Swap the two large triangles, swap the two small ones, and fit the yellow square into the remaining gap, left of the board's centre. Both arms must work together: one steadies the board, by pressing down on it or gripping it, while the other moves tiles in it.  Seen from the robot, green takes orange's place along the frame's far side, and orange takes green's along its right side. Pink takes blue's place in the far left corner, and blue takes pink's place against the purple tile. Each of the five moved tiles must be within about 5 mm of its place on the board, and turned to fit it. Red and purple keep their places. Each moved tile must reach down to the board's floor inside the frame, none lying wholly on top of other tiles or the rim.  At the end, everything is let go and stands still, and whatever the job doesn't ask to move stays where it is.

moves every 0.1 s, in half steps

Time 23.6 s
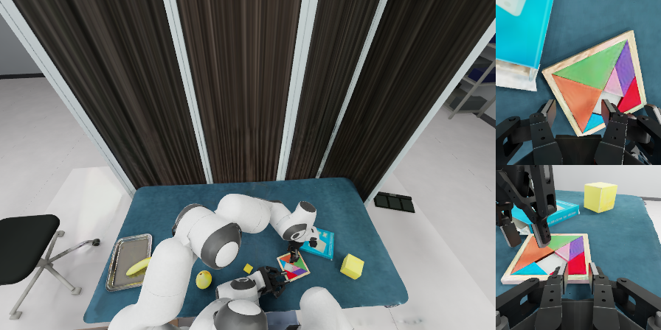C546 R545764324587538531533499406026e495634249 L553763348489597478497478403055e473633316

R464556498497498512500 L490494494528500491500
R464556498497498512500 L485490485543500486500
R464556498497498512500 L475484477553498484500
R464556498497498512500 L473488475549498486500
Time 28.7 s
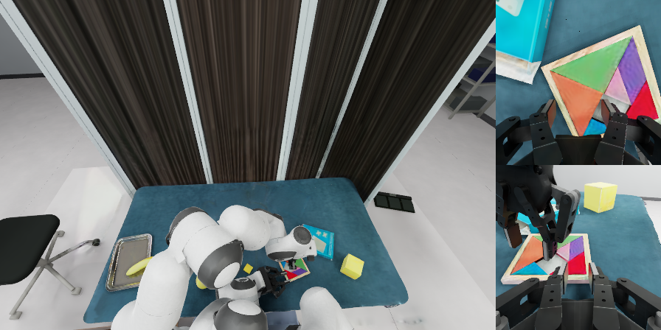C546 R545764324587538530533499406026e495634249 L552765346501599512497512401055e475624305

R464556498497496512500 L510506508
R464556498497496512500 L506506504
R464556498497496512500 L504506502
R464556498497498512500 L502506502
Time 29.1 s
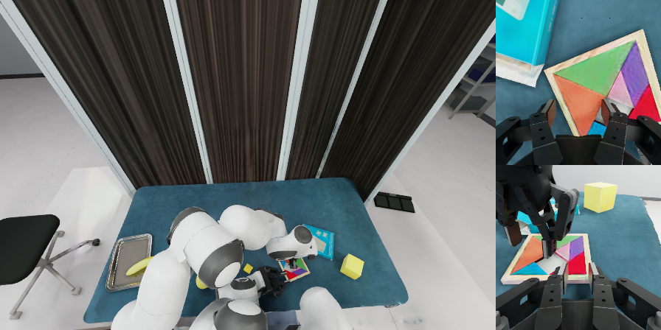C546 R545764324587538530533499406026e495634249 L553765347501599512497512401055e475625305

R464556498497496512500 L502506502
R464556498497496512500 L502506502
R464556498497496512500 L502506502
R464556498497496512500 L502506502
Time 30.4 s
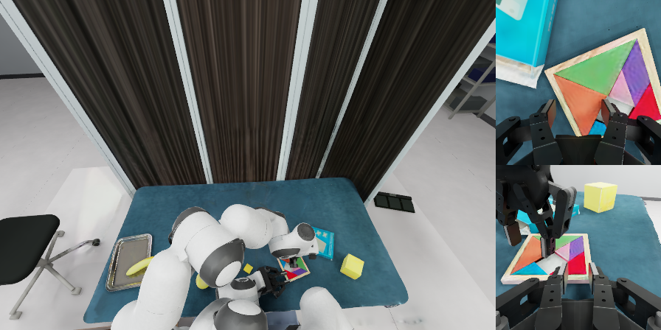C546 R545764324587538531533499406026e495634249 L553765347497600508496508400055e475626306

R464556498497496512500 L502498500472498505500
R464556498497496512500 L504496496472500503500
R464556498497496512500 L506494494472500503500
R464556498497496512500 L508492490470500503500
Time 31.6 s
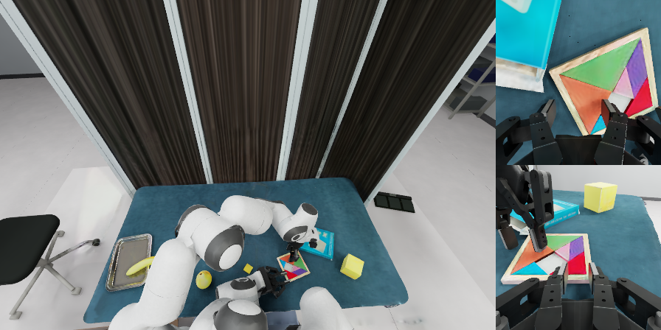C546 R545764324587538531533499406026e495634249 L552766349486597482497481402055e475635316

R464556498497496512500 L507486484490500494500
R464556498497496512500 L505486484490500496500
R464556498497496512500 L503486488492500496500
R464556498497496512500 L500490494
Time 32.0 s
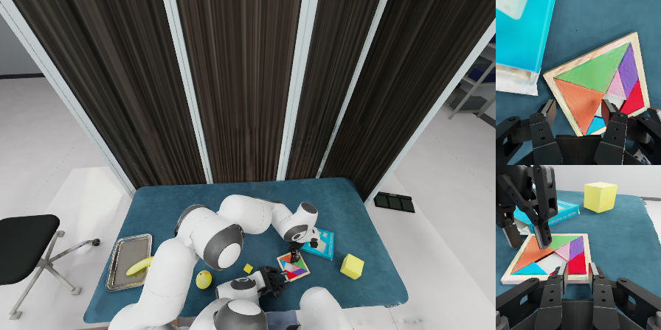C546 R545764324587538531533499406026e495634249 L553764348488597478497478403055e474635316

R464556498497498512500 L498494498
R464556498497496512500 L498496498
R464556498497496512500 L498498498
R464556498497496512500
R464556498497496512500
R464556498497496512500
R464556498497498512500
R464556498497496512500
R464556498497496512500
R464556498497498512500
R464556498497496512500
R464556498497496512500
R464556498497496512500
R464556498497496512500
R464556498497496512500
R464556498497496512500
R464556498497496512500
R464556498497496512500 L494498498510500498500
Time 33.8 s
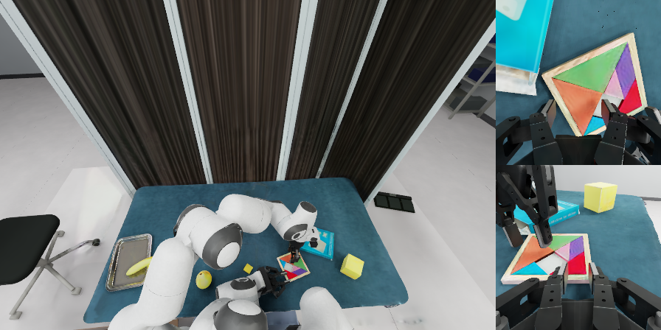C546 R545764324587538530533499406026e495634249 L553764347489597477497477403055e474634316

R464556498497498512500 L492496496518500495500
R464556498497496512500 L488496493532498489500
R464556498497496512500 L480494491545498486500
R464556498497496512500 L474494491549500486500
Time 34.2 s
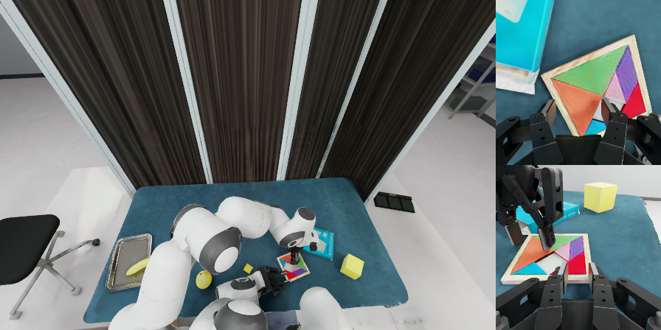C546 R545764324587538531533499406026e495634249 L554764347495599490497490401055e473629312

R464556498497496512500 L473492487547500488500
R464556498497496512500 L476492489536502492500
R464556498497496512500 L482494491528502493500
R464556498497496512500 L492502498518502495500
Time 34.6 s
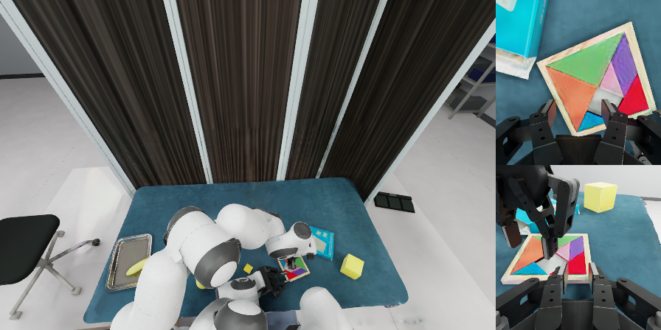C546 R545764324587538531533499406026e495634249 L550763344499600507496507400055e473623305

R464556498497496512500 L498512502512500497500
R464556498497496512500 L500516506508500496500
R464556498497496512500 L504518506506500498500
R464556498497496512500 L506520504
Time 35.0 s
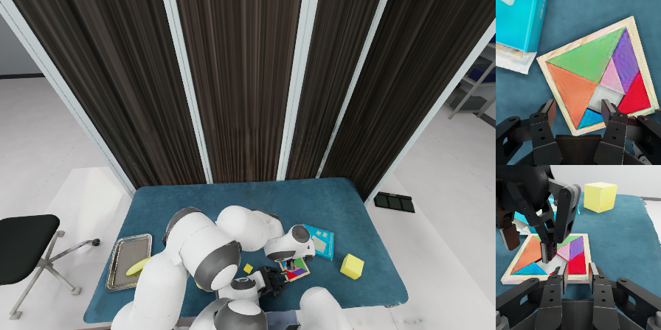C546 R545764324587538531533499406026e495634249 L549764344499600509497509400055e473622303

R464556498497496512500 L508520504
R464556498497496512500 L510520502
R464556498497496512500 L510518502
R464556498497496512500 L512518503
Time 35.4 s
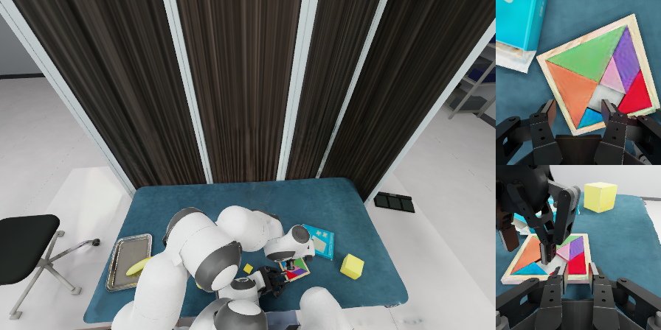C546 R545764324587538531533499406026e495634249 L549764344499600509497509400055e474622303

R464556498497498512500 L512518503
R464556498497496512500 L512518503
R464556498497496512500 L510518502
R464556498497496512500 L508516500
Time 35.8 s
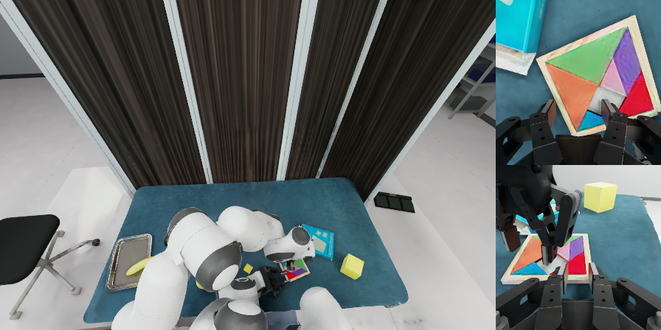C546 R545764324587538531533499406026e495634249 L549765344500599511497511401055e474623303

R464556498497496512500 L506512502
R464556498497496512500 L506506504
R464556498497496512500 L506500506
R464556498497496512500 L506500506
R464556498497496512500 L506500506
R464556498497496512500 L508500508
R464556498497496512500 L507502512
R464556498497496512500 L509502514
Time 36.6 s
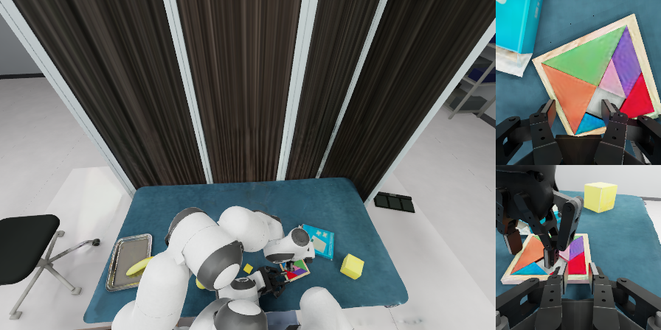C546 R545764324587538531533499406026e495634249 L549766344500599511497511401055e475623304

R464556498497496512500 L509502514
R464556498497496512500 L509502516
R464556498497496512500 L509502514
R464556498497496512500 L511502515
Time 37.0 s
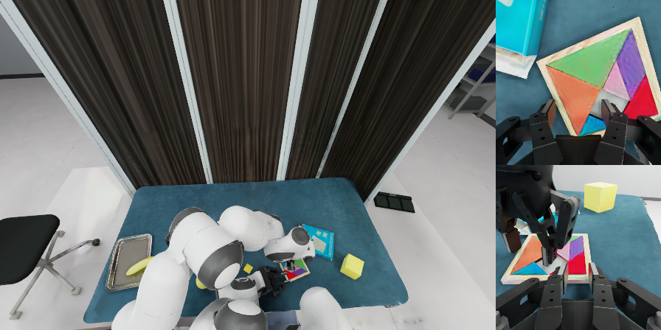C546 R545764324587538531533499406026e495634249 L550766345500599511497511401055e475624304

R464556498497498512500 L513502513
R464556498497496512500 L515502513
R464556498497496512500 L518502511
R464556498497496512500 L516502509
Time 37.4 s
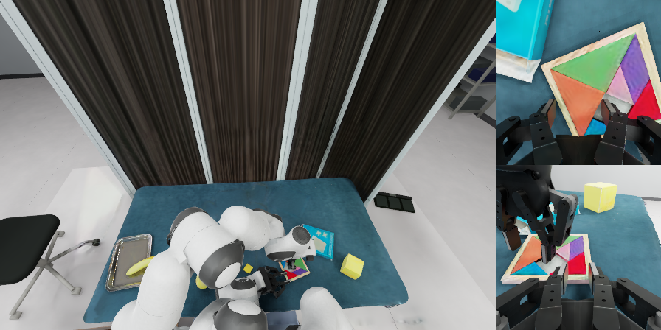C546 R545764324587538531533499406026e495634249 L551766346501599511497511401055e475624305

R464556498497498512500 L512502507
R464556498497496512500 L512502507
R464556498497496512500 L510502506
R464556498497496512500 L510502506
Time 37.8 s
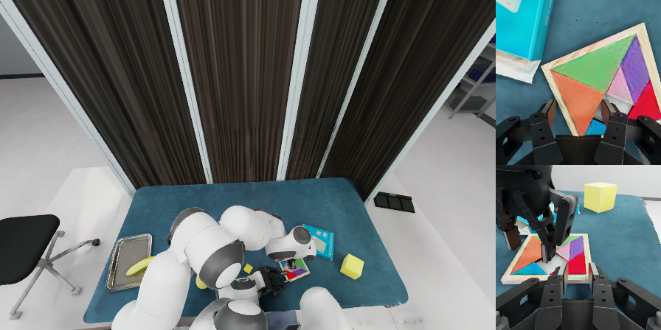C546 R545764324587538531533499406026e495634249 L551766346500599511497511401055e475625305

R464556498497496512500 L510502506
R464556498497496512500 L510502506
R464556498497496512500 L510502506
R464556498497498512500 L512498507492502502500
R464556498497496512500 L514494507486502503500
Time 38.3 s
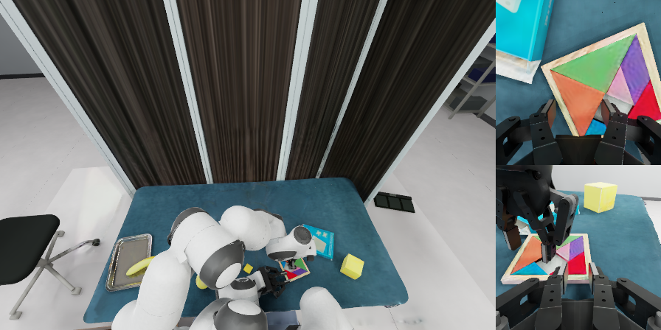C546 R545764324587538531533499406026e495634249 L551766346499599511497511401055e475625305

R464556498497496512500 L514494507480502505500
R464556498497496512500 L514492507476500505500
R464556498497496512500 L512490509472500505500
R464556498497496512500 L514488507472500503500
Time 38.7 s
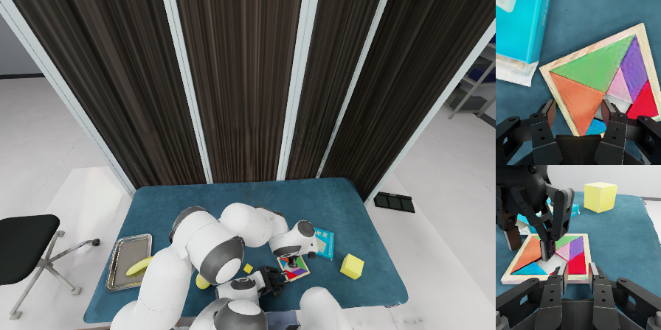C546 R545764324587538531533499406026e495634249 L552766346494600503496503400055e475627308

R464556498497496512500 L514488509472500503500
R464556498497496512500 L514490509472498503500
R464556498497496512500 L514490509470498503500
R464556498497496512500 L514490509470498503500
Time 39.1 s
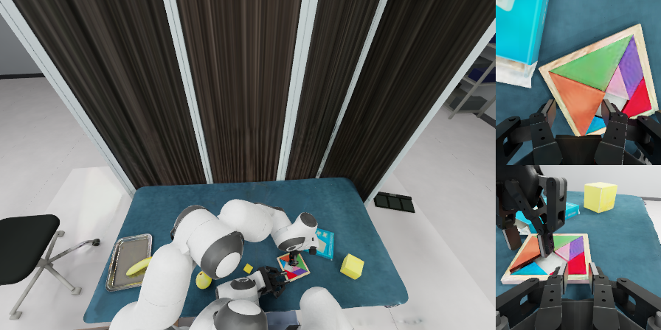C546 R545764324587538531533499406026e495634249 L552765346489599492496492400055e475629311

R464556498497496512500 L514490509470498501500
R464556498497496512500 L516490509470498501500
R464556498497496512500 L516492509476498497500
R464556498497496512500 L516494509482498495500
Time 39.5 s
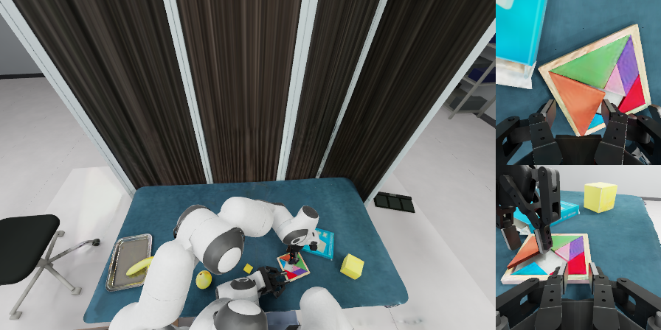C546 R545764324587538531533499406026e495634249 L551765347485597483497482402055e475632314

R464556498497496512500 L516496507486498493500
R464556498497496512500 L516494507490498492500
R464556498497496512500 L516494507490498492500
R464556498497496512500 L516494507490498492500
R464556498497496512500 L516494507490498492500
R464556498497496512500 L516494507490498492500
R464556498497496512500 L516492507490498492500
R464556498497496512500 L516488507490498492500
R464556498497496512500 L516486507490498492500
R464556498497496512500 L516484507492498492500
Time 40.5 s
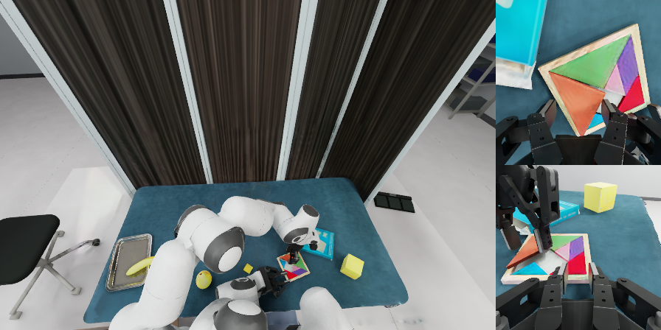C546 R545764324587538531533499406026e495634249 L551765347484597481498481402055e475633314

R464556498497496512500 L516484507492498492500
R464556498497496512500 L516484507492498492500
R464556498497496512500 L516484507492498492500
R464556498497496512500 L516484507492498492500
R464556498497496512500 L516484507492498492500
R464556498497496512500 L516484507492498492500
R464556498497496512500 L516484507492498490500
R464556498497496512500 L516484507492498492500
R464556498497496512500 L516482507492498492500
R464556498497496512500 L516480507492498492500
R464556498497496512500 L516478507492498492500
R464556498497496512500 L516476507492498490500
R464556498497496512500 L516476507492498490500
R464556498497496512500 L516476507492498490500
R464556498497496512500 L516476507492500492500
R464556498497496512500 L516476507492500492500
R464556498497496512500 L516478507492500492500
R464556498497496512500 L516478507492500492500
R464556498497496512500 L516478507492500492500
R464556498497496512500 L516478507492500492500
R464556498497496512500 L516476507492500492500
R464556498497496512500 L516476507492500492500
R464556498497496512500 L516474507492500492500
R464556498497496512500 L516472507492500492500
R464556498497496512500 L516472507492500492500
R464556498497496512500 L516472507492498492500
R464556498497496512500 L516474507492498490500
R464556498497496512500 L516474507492498490500
R464556498497496512500 L516474507492500490500
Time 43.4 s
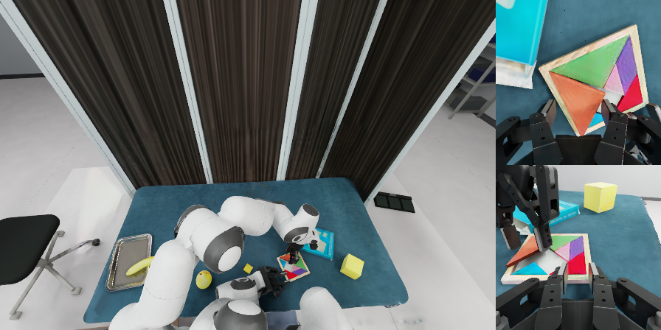C546 R545764324587538531533499406026e495634249 L552764347484597481498480402055e475633314

R464556498497496512500 L516474507492500490500
R464556498497496512500 L516474507494500492500
R464556498497496512500 L516474507494500492500
R464556498497496512500 L514474507494500492470
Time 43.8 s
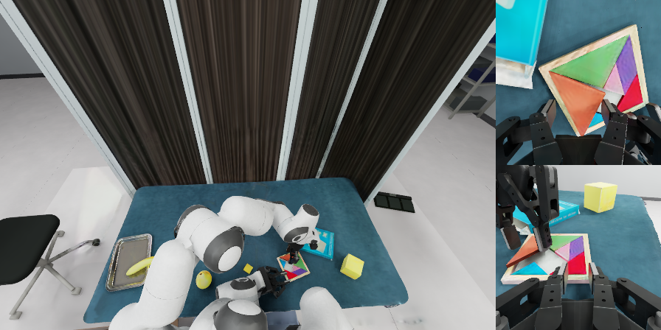C546 R545764324587538531533499406026e495634249 L551764347484597481498480402054e475633314

R464556498497496512500 L514474505494500492470
R464556498497496512500 L512474501494498490472
R464558498497496512500 L508480502494498490481
R464556498497496512500 L506480498494498490481
R464556498497498512500 L502478494494498490481
R464556498497498512500 L500474492494498490490
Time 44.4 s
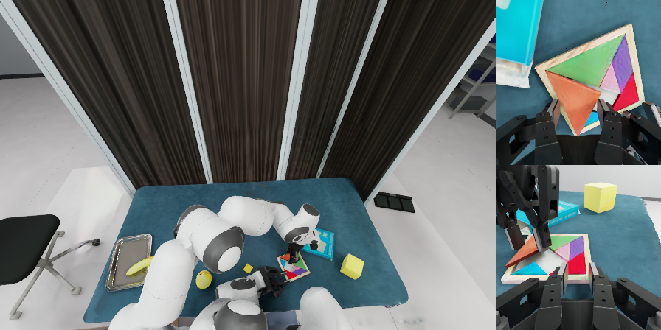C546 R545764324588537531533499406026e495634249 L551763346484597480498479402044e475633314

R464556498497498512500 L498468490494498490490
R464556498497498512500 L498452490494498490490
R464556498497496512500 L498436490496498490490
R464556498497496512500 L501428486496500490490
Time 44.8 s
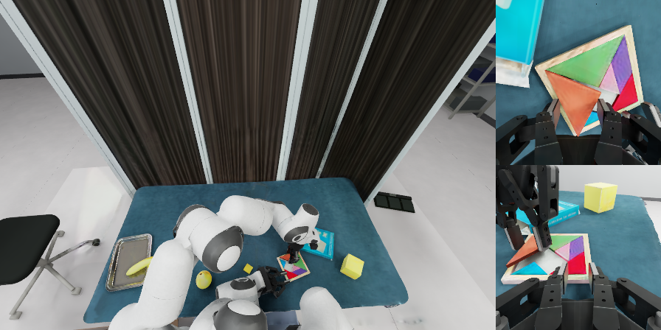C546 R545764324588537531533499406026e495634249 L552763346485597479498479402044e474632314

R464556498497496512500 L501420482496500492490
R464556498497496512500 L482430497498508490490
R464556498497496512500 L460444508501514488490
R464556498497496512500 L433466523503522486490
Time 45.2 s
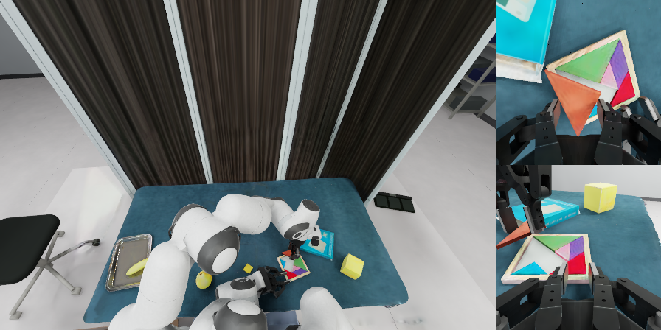C546 R545764324588537531533499406026e495635249 L552757349488598483494482402044e472629313

R464556498497498512500 L418480536507526484490
R464556498497498512500 L414488538509526484490
R464556498497498512500 L410494544513528487490
R464556498497496512500 L410496546515530489490
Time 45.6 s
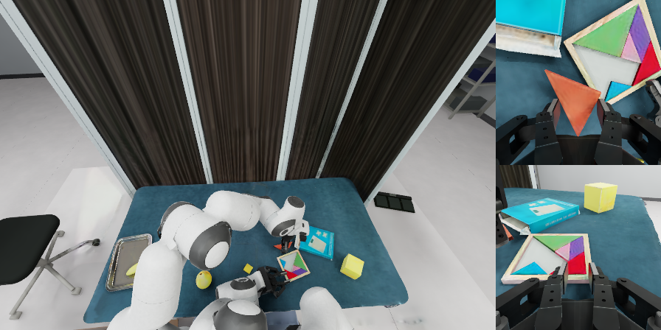C546 R545764324588537531533499406026e495635249 L543759358495599488482487402044e466626314

R464556498497496512500 L416496542514530491490
R464556498497496512500 L420498537514528493490
R464556498497498512500 L429498531514526493490
R464556498497496512500 L437496523512522495490
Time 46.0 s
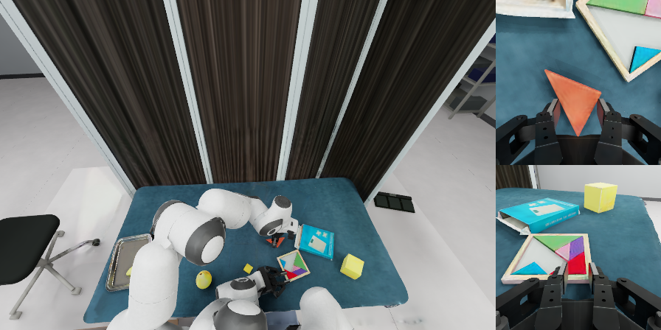C546 R545764324588537531533499406026e495635249 L534762366498600495471495405044e462626315

R464556498497496512500 L452490510508516496490
R464556498497496512500 L458488504506514498490
R464556498497496512500 L464488504506512498490
R464556498497496512500 L468488501506512498490
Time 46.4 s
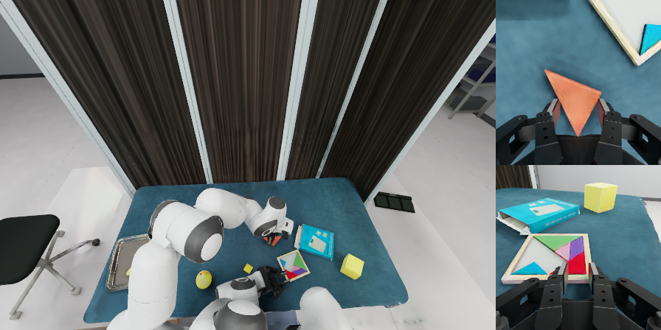C546 R545764324588537531533499406026e495635249 L531764369500600498466498406044e461626316

R464556498497496512500 L472490497504510498490
R464556498497496512500 L476490493502508500490
R464556498497496512500 L478494491
R464556498497496512500 L480498493
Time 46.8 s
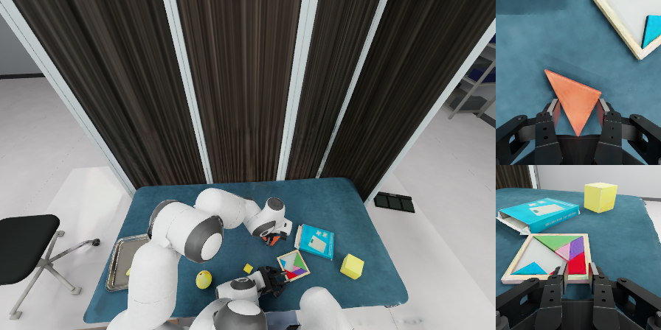C546 R545764324588537531533499406026e495635249 L530765369500600499464499407044e460626316

R464556498497498512500 L482500493
R464556498497498512500 L484502493
R464556498497498512500 L488504491
R464556498497496512500 L490504492
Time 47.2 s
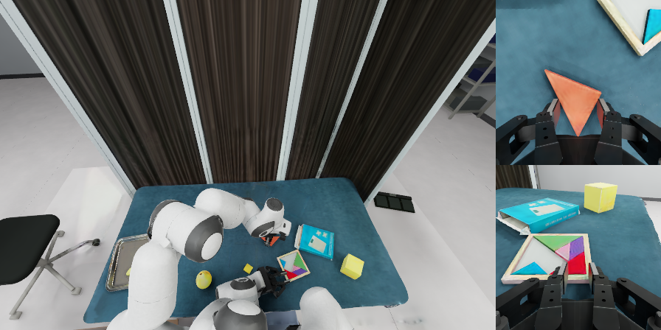C546 R545764324588537531533499406026e495635249 L529766369499600500464500407044e460626316

R464556498497496512500 L490504492
R464556498497496512500 L490504492
R464556498497496512500 L490504492
R464556498497498512500 L490504492
R464556498497496512500 L490504492
R464556498497496512500 L490502492
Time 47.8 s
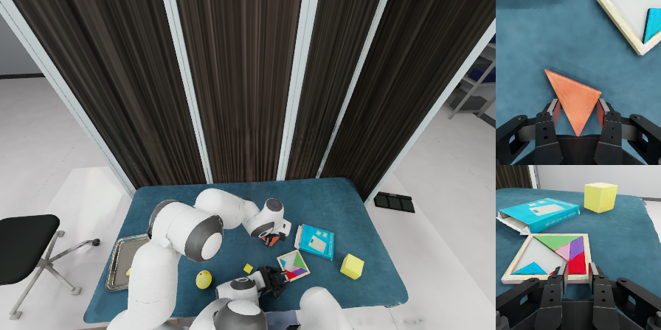C546 R545764324588537531533499406026e495635249 L529766369500600500463500407044e460626316

R464556498497498512500 L490502492
R464556498497498512500 L492500494
R464556498497496512500 L494498496
R464556498497496512500 L494496496
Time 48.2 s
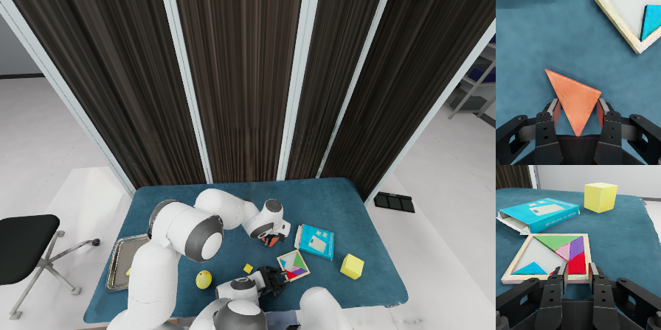C546 R545764324588537531533499406026e495635249 L528767368500600500462500407044e460626316

R464556498497496512500 L496496498
R464556498497496512500 L496496498
R464556498497498512500 L496494498
R464556498497496512500 L496494500
R464556498497496512500 L498494500500498500514
R464556498497496512500 L502494502500498500512
R464556498497496512500 L502494502500498500512
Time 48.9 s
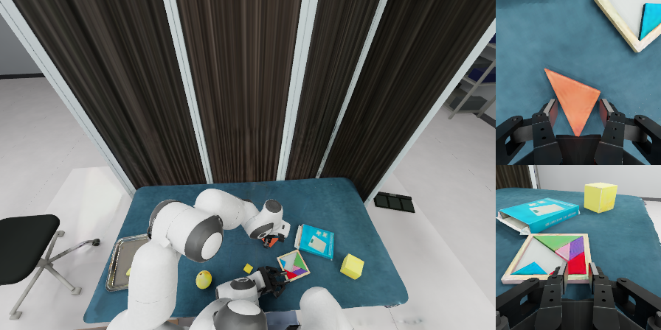C546 R545764324588537531533499406026e495635249 L527767368500600500462499407053e460626316

R464556498497496512500 L504494502500498500505
R464556498497496512500 L506474504
R464556498497496512500 L508454506
R464556498497498512500 L520446503502512498500
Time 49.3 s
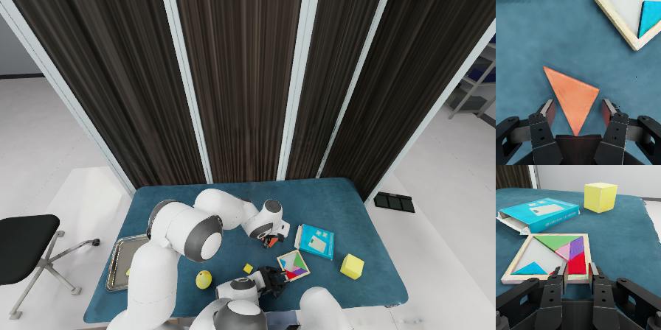C546 R545764324588537531533499406026e495635249 L527766368499600500462500408056e460625316

R464556498497496512500 L530444495502524496500
R464556498497498512500 L551450474502542494500
R464556498497498512500 L566460455500556494500
R464556498497498512500 L564472451500556494500
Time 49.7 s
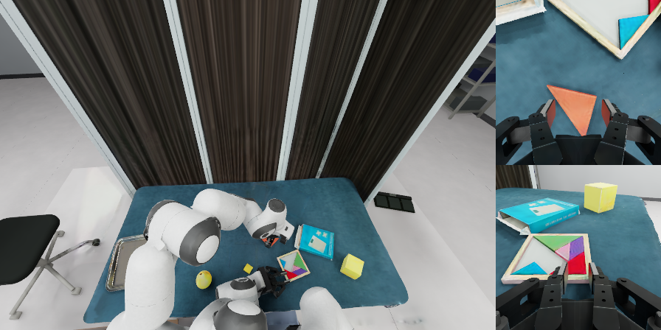C546 R545764324588537531533499406026e495635249 L533761365502600501443502418056e459623314

R464556498497496512500 L556480452502550496500
R464556498497496512500 L546486462504542496500
R464556498497498512500 L541488470506540496500
R464556498497496512500 L554492456506550494500
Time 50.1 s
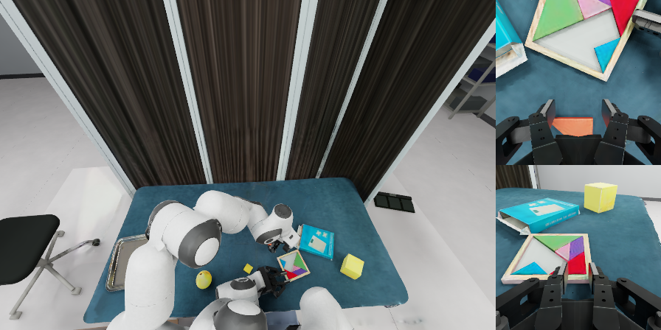C546 R545764324588537531533499406026e495635249 L539761358504600500426503433056e461623313

R464556498497498512500 L571498439508560494500
R464556498497496512500 L575506431508560494500
R464556498497496512500 L575514427508556494500
R464556498497498512500 L563518443506542494500
